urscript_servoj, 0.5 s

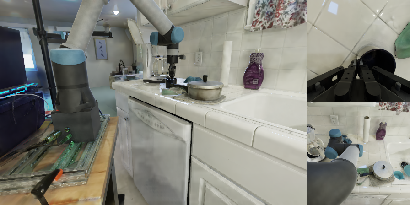R joints -158 -62 100 -125 -93 50, 504 338 49, -3 -6 -100, -46 -88 7, 4. Camera 232 -642 184, 14 95 -28, 99 -15 -2
servoj([-2.7542, -1.0869, 1.7474, -2.1802, -1.6160, 0.8717])
rq_move(242)

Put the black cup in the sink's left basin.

servoj([-2.8309, -1.2457, 1.7701, -2.0457, -1.6237, 0.7956])
rq_move(254)
